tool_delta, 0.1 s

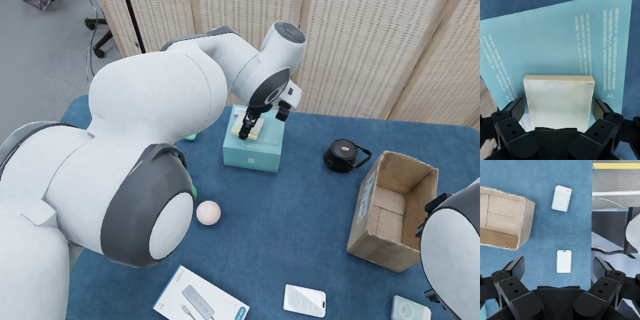R 280 474 124, 0 100 -3, -17 -3 -98, 85. L 18 680 567, -24 97 9, -35 0 -94, 85. Camera 785, -1 84 55, 100 1 0

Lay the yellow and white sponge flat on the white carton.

L498501497500500500500
